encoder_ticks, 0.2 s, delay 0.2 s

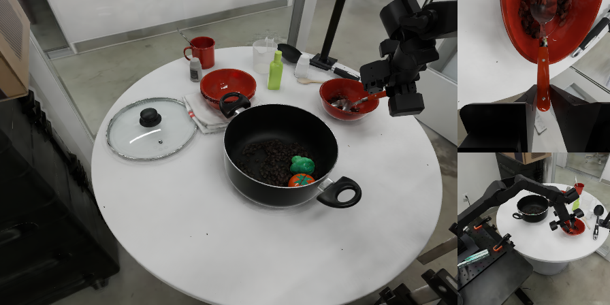R joints -24 155 122 -36 24 -79, 500 -305 118, 14 -50 -85, 73 -52 43, 13. Camera 289 348 519, 53 -37 -76, -57 -82 0
1769,3811,3441,1639,2318,1147,13

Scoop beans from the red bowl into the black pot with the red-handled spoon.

1785,3824,3481,1546,2288,1269,0
